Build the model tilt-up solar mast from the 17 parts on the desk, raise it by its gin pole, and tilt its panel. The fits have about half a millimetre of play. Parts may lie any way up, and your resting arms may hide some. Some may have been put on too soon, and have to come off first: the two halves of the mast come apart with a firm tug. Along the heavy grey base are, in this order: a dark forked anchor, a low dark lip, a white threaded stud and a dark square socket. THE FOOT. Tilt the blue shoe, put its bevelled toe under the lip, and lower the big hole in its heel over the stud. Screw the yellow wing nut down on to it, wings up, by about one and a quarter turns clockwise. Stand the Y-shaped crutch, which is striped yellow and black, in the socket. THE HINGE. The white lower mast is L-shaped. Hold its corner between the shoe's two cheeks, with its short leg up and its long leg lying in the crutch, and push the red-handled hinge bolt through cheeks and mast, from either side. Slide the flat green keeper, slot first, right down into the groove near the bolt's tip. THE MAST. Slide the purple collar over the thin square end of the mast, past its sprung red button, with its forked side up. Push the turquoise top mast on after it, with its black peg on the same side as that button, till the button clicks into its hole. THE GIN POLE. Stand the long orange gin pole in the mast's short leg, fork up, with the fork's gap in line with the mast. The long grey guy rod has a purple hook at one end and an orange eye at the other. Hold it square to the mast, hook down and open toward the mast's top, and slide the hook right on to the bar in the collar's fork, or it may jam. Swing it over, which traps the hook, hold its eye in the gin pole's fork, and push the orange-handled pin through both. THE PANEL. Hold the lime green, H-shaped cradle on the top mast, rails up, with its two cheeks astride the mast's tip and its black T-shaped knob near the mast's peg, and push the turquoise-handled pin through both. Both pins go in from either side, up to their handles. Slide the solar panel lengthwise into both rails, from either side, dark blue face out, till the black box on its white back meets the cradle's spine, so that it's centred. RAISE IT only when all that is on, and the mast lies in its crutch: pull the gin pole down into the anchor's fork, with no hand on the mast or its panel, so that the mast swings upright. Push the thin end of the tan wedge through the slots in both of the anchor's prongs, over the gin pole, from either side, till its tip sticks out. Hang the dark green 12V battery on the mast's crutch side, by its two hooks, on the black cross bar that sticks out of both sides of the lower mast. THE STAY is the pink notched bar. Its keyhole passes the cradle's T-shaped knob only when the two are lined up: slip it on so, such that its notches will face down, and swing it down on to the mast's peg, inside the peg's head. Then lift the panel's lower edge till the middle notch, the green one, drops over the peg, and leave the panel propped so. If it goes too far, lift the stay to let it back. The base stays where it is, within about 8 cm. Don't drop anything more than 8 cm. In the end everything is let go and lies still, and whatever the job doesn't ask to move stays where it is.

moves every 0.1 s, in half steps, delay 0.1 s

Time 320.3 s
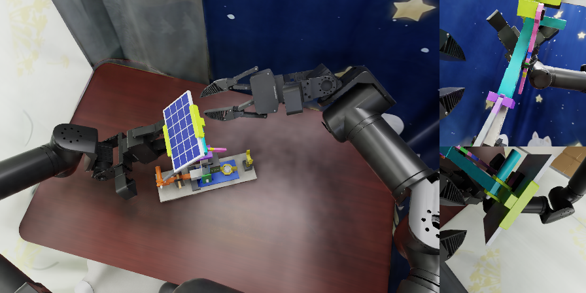C569 R492656333403524492478439576030e583641264 L484685333592471526535592481034e381653275

R505502503
R504504501
R502504499
R502504501
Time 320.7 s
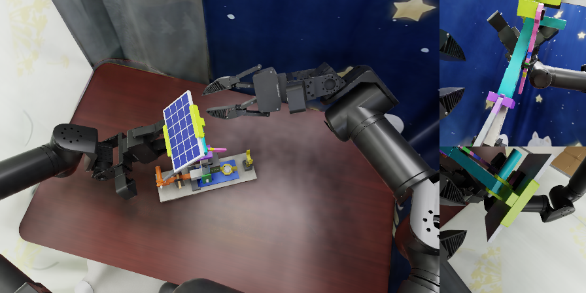C569 R493656333403524493479439576031e584641264 L484685333592471526535592481034e381653275

R502504501
R502504501
hold
hold
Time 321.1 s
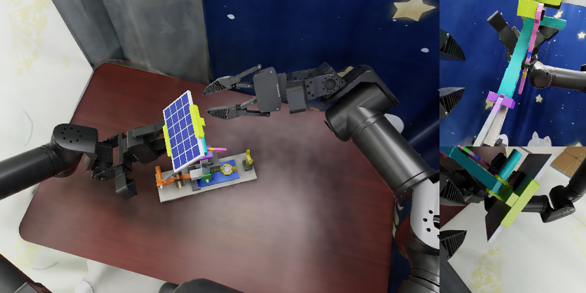C569 R493656333403525493479439576031e584641264 L484685333592471526535592481034e381653275

hold
hold
hold
hold
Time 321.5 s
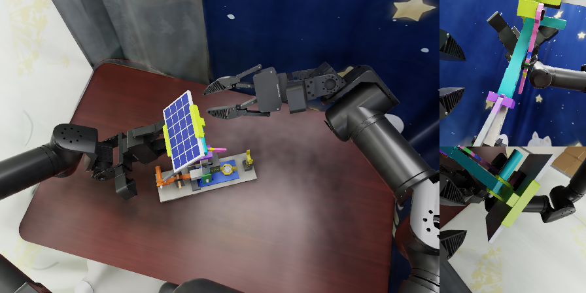C569 R494656333403525493479439576031e584641264 L484685333592471526535592481034e381653275

hold
hold
hold
hold
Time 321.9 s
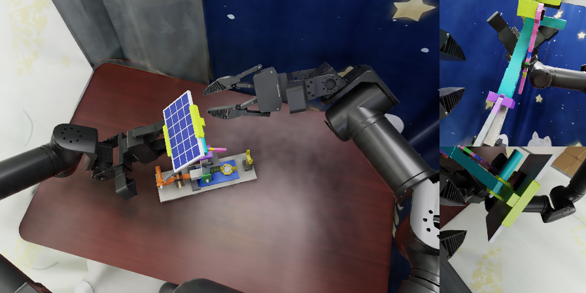C569 R494656333403525493479439576031e584641264 L484685333592471526535592481034e381653275

done
